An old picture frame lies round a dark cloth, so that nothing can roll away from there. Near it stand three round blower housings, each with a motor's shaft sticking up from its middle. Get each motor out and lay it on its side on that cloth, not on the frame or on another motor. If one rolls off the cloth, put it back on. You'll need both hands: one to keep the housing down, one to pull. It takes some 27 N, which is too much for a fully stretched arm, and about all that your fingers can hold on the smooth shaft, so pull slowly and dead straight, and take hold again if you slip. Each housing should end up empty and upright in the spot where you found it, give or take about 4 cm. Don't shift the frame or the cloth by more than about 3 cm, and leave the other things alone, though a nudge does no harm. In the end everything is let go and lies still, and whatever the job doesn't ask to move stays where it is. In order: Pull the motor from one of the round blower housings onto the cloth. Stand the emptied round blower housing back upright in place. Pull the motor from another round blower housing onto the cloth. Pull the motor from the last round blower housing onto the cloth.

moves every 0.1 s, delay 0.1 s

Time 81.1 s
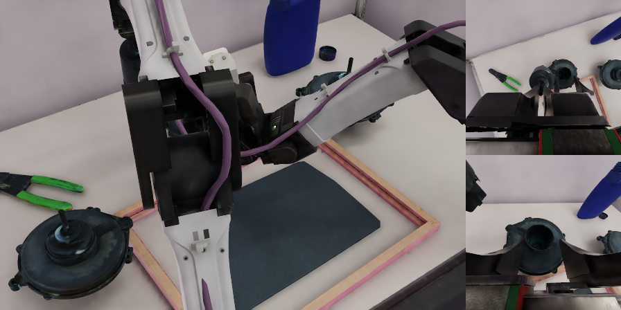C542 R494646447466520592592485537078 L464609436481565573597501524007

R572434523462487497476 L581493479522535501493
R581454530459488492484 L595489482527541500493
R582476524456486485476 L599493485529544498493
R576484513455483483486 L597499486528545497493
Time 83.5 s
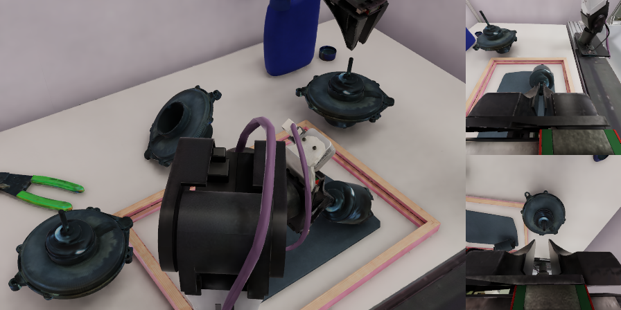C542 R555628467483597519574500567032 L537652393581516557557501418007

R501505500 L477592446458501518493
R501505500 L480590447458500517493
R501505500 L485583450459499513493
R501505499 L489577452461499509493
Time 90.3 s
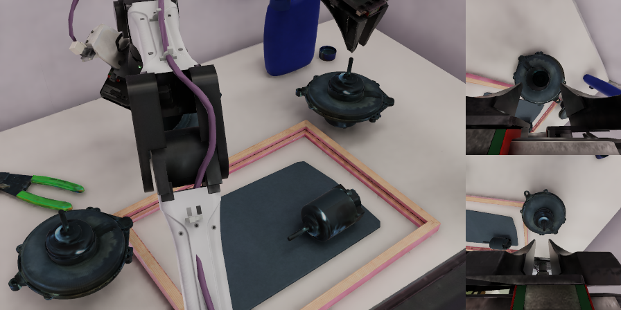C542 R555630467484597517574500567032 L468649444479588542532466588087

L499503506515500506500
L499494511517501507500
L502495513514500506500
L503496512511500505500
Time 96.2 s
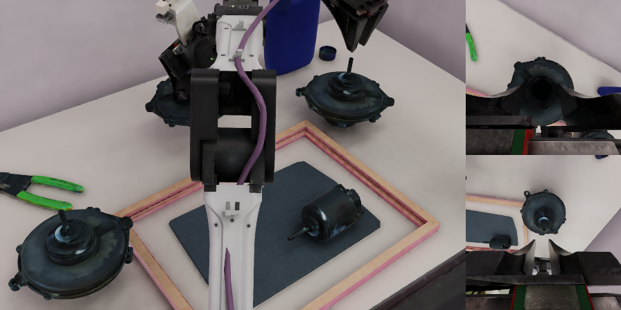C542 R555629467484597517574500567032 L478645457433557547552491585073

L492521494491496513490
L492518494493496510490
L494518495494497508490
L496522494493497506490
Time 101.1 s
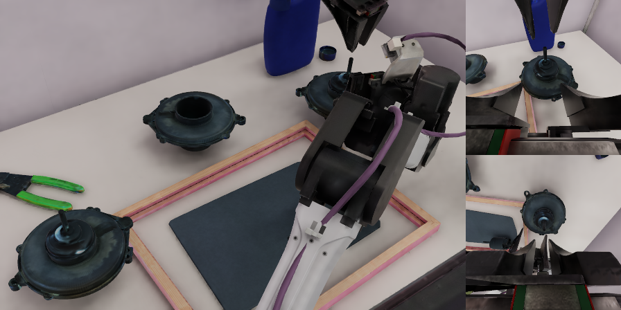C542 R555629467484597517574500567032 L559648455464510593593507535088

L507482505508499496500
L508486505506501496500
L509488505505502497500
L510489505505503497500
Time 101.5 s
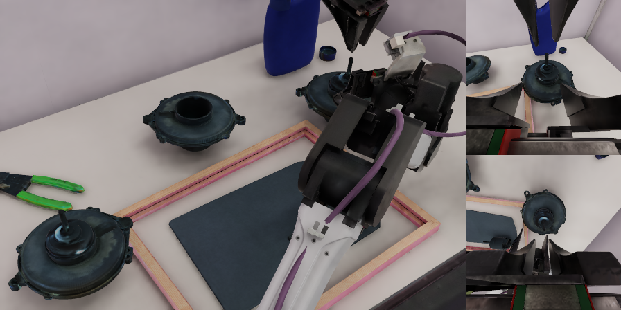C542 R555629467484597517574500567032 L558645456462507592592505538088

L510491504504503497500
L508497502502502498500
L507502501
L504504501
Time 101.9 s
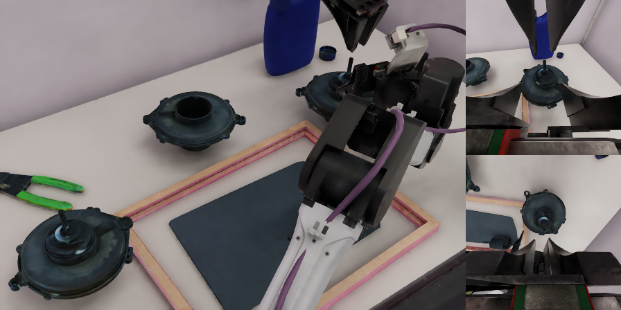C542 R555629467484597517574500567032 L560642457462504592593501538088

L502504500
L500503500
hold
hold
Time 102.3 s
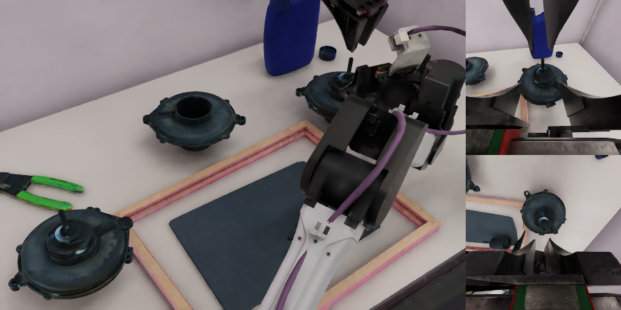C542 R555629467484597517574500567032 L560643457463505593593501537088

R499505501499500499500 L498504505500498500500
R499511502498501498500 L496507510500495500500
R499521504496501496500 L493513520500490500500
R499531505494501494500 L488520526499485501500
R499538505493501493500 L483525525497484502500
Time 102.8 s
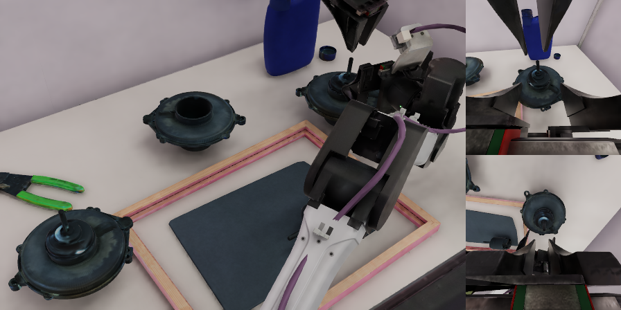C542 R555630467484597517574500567031 L563644462460502592592498540088

R499543505493501493500 L478529521496485503500
R500542503494501494500 L474527514495488503500
R500538503495501495500 L475526510495491503500
R499530504496501496500 L477529508493494504500
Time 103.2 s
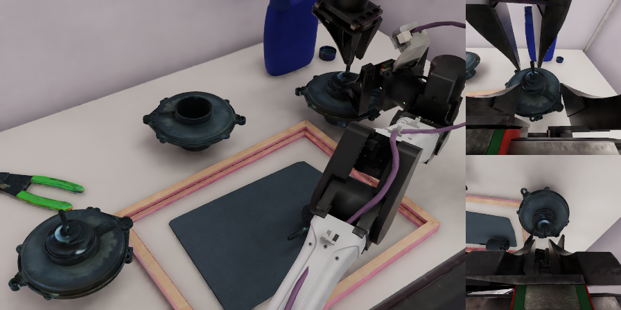C542 R555640467489599511574500567031 L562646467451501587587495549088

R499523504497501497500 L479530506493495504500
R499520503497501497500 L480531505492496505500
R500519502497501497500 L482531503492497505500
R501518501496501497500 L483531503492497505500
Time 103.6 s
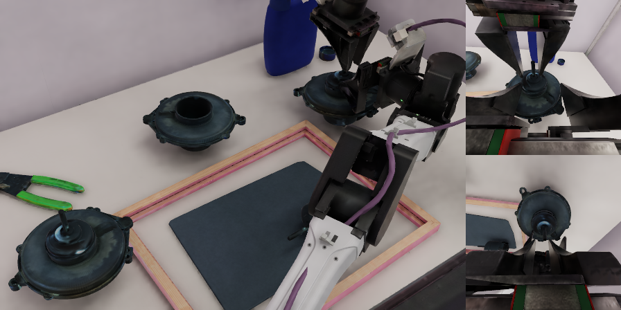C542 R555641468489599512574500567031 L561646468449500586586494551088

R502518501496501497500 L484531502491498505500
R502517500496501497500 L484533502491498505469
R502517501496501496500 L485534502491498505469
R502516500497500496500 L488540500489499506478
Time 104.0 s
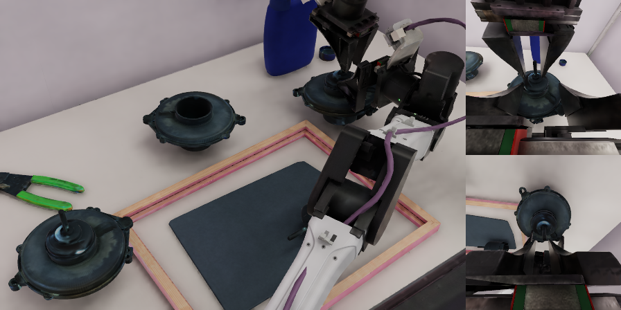C542 R555643468490599511574500567031 L558645469447500585584494553059

R502511500498500497500 L495549498487501507500
R501502499 L496585489476503514500
R501496500 L494621480466504521500
R500496500 L487653468455504527500
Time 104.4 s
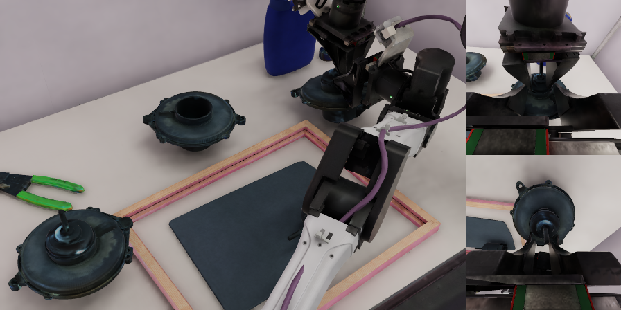C542 R555646468492599508575500567031 L555645470445500584584494555058

R500496500 L481683457446505533500
R500496500 L480690453444506533500
R500496500 L481690450444506532500
R501496499 L482687451446507530500
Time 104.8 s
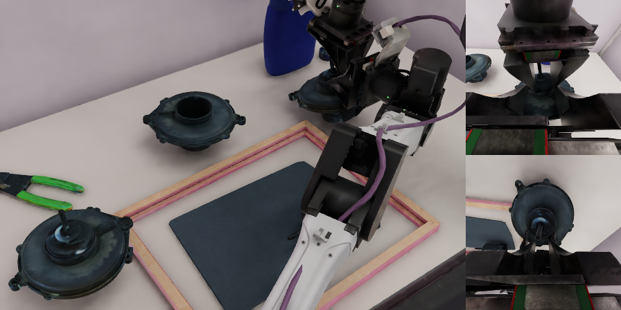C542 R555646468492599508575500567031 L553647469443501582582500557058

R501496499 L482686450446507530500
R501496499 L481686451446507530500
R501496499 L482686451446507530500
R501496499 L482686451446507530500
R501496499 L482686450446507530500
R501497500 L482686450446507530500
R501497500 L482686451446507530500
R501497499 L482686450446507530500
R500497499 L482686450446507530500
R501497500 L482686450446507530500
R501497500 L481686451446507530500
R500497499 L481686451446507530500
R500497499 L482686450446507530500
L482685450446507530500
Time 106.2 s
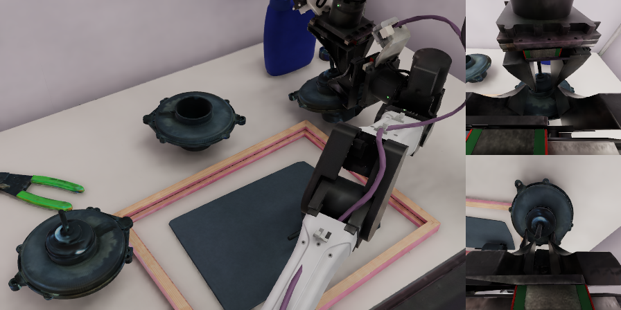C542 R555646468492599509575500567031 L553647469443501582582500557058

L482686450446507530500
L482686450446507530500
R499502500 L482686450446507530500
R499502500 L482686450446507530500
L481686451446507530500
L481685451446507530500
L482686450446507530500
L482685450446507530500
L482686450446507530500
L482686450446507530500
L488646464457506523500
L494607478469506516500
L500570485479505510500
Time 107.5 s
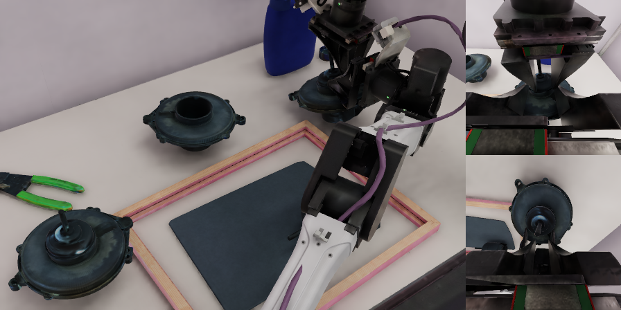C542 R555645468492599509575500567031 L553647469444502583583500556059

L508534493489505504500
L510522494493505502500
L511504496498504499500
L510508496497504500500
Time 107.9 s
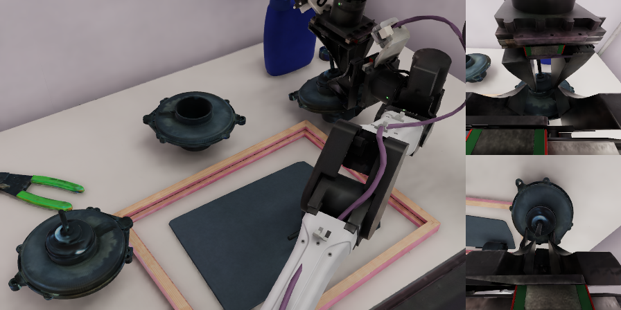C542 R555645468492599508575501567031 L553647469444502583583499556059

L510509497497504500500
R499501501 L510510498497504500530
R500501501 L510511499497504500530
L509512499497503501522
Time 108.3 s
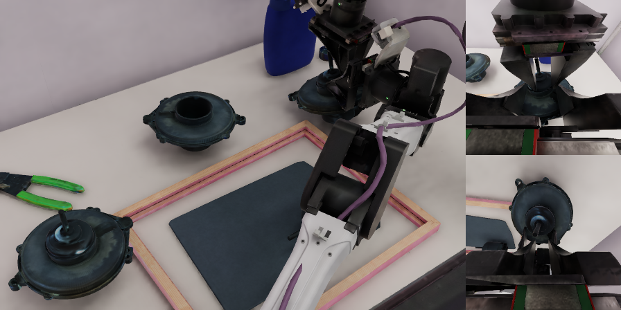C542 R555645468492599509575500567031 L554649469445504584584501555087

L507506500
L506497500
L505491499
L506491498
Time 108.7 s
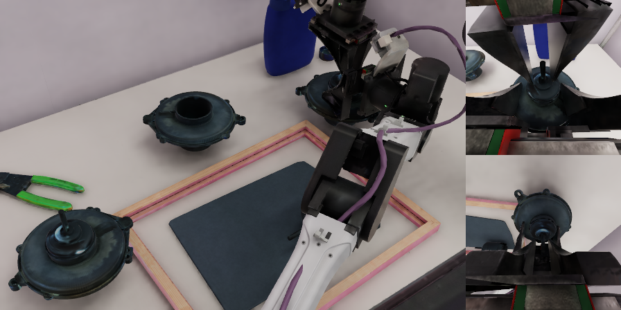C542 R555645468492599509575500567031 L554653469446505584584503554088

L506491498
L506491498
L505491498
L504491499
L504491499
L504491499
L504492499
L504492499
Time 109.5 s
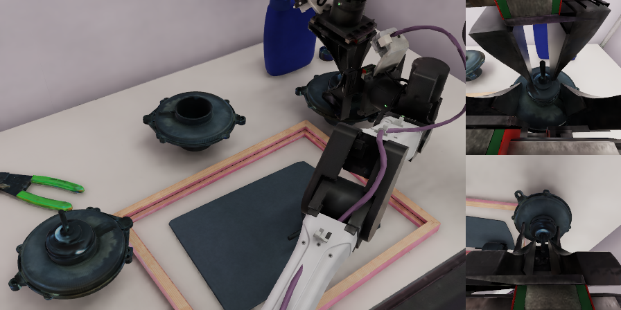C542 R555645468492599509575500567031 L554653469446505584584503553088

L504492499
L502493500
L501493501
L499493501
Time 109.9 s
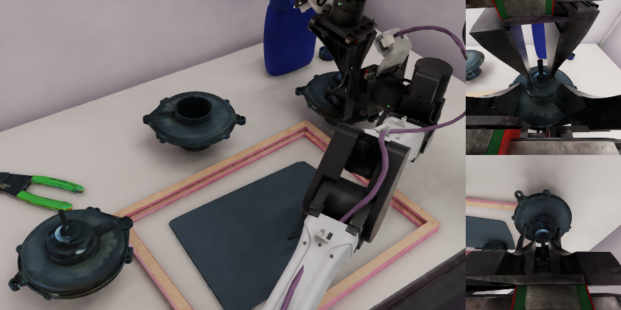C542 R555645468492599509575500567031 L556652469447505585585503553088

L499494501
L499497500
L499497500
L499497500
L499497500
L499497500
L499497500
L499498500
L499498500
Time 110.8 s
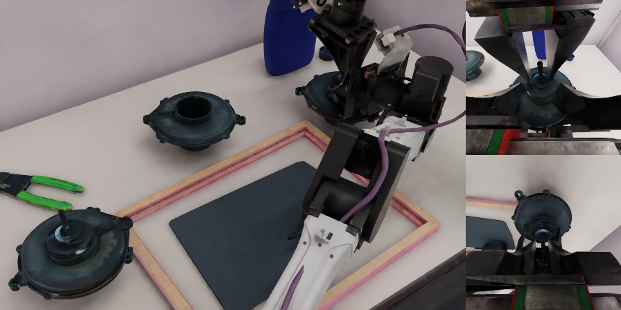C542 R555645468492599509575500567031 L556652469447504585585502553088

L499498500
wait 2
L499503501
L498507503500498500500
L498510504
L497513505500496500500
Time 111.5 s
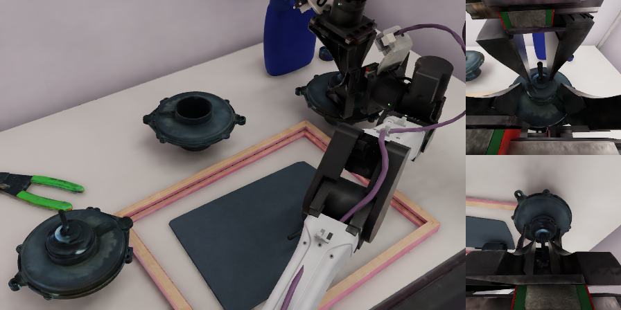C542 R555645468492599509575500567031 L556649469447503585585500553088

L496521503498497501500
L496531501495497503500
L495535499493498504500
L496532499494498504500
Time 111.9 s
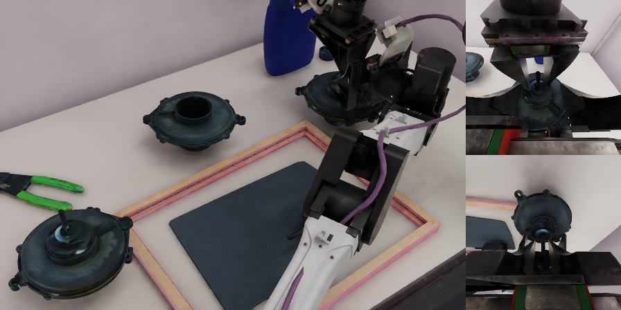C542 R555645468492599509575500567031 L556647470446502584584496554088

L496529499494498503500
L497528499495498503500
L497526499495498503469
L498517499497499502469
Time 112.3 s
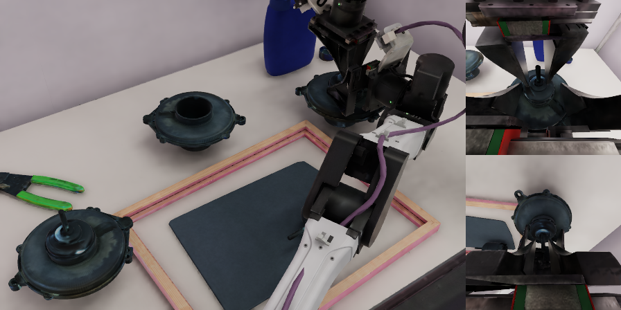C542 R555645468492599509575500567031 L556653470445504584584500555080

L499505500499499500478
L501505501498501500485
L501505501499501500485
L501505500499501500485
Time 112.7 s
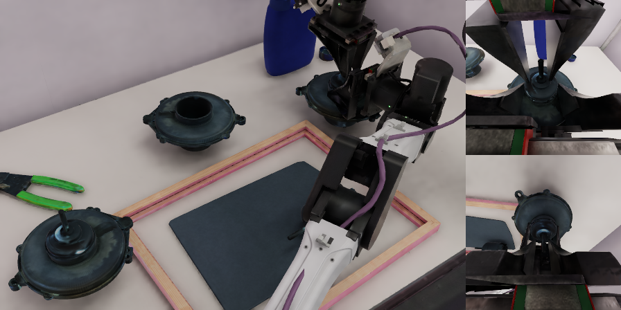C542 R555645468492599509575500567031 L555653470444504583583501556073

L501505500
L501505500
L501505500
L501504500
L501504500
L501504500
L501504500
L500504500
L496547491486502509490
L492590483473502517490
L486622472463503523490
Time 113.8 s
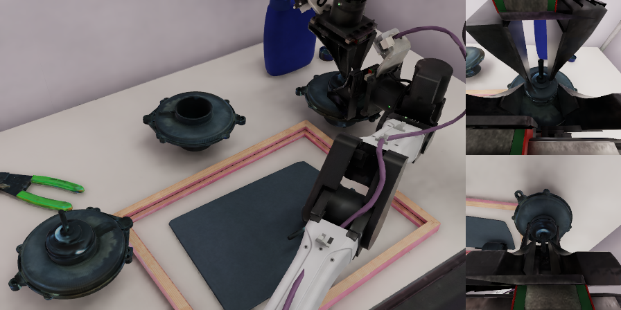C542 R555645468492599509575500567031 L555653470444504583583500556073

L478653462453503530490
L475662457450503531490
L472669453447503533490
L473663453448503532490
L472660454449503532490
L473660454449503532490
L473660454449503532490
L473660453449503532490
L473660454449503532490
L473660454449503532490
L472660454449503532490
R500500500500500500469 L473660454449503532490
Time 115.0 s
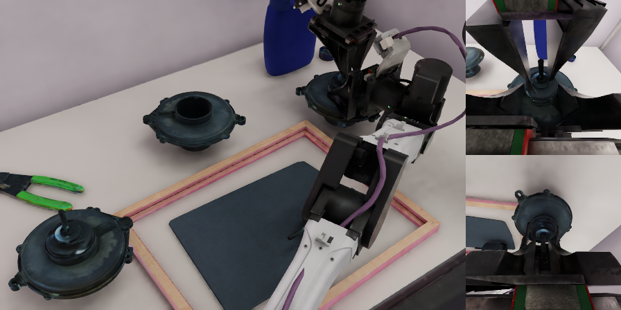C542 R555645468492599509575500567031 L555653470444504583583500556073

R499500500499500500469 L473660454449503532490
R500500501500500500481 L473660453449503532490
R499500500499501501493 L473660454449503532490
R499485499502500503493 L473660454449503532490
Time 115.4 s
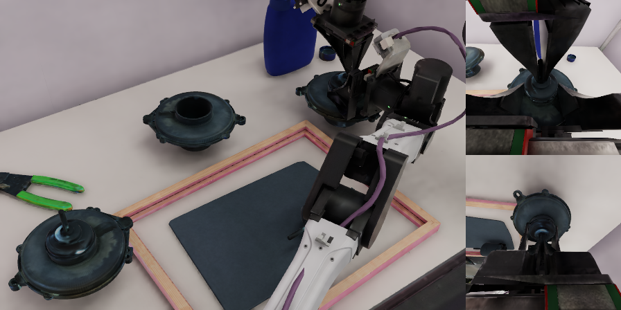C542 R556645469493599510574499567008 L555653470444504583583500556073

R499469499505500506493 L473660454449503532490
R500454497507500508493 L473660454449503532490
R501440496510500511493 L473660454449503532490
R502430495512500512493 L473660454449503532490
R503419494514500514493 L473660454449503532490
R503413494515500515493 L473660454449503532490
R505407493517500516493 L473660454449503532490
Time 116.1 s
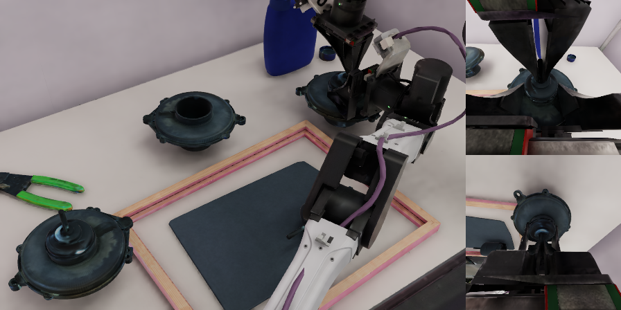C542 R556645468493599510574499567008 L555653470444504583583500556073

R505404492517500517493 L473660454449503532490
R506401491518500518493 L472660454449503532490
R506402491518500517493 L473660454449503532490
R506406491517500517493 L473660454449503532490
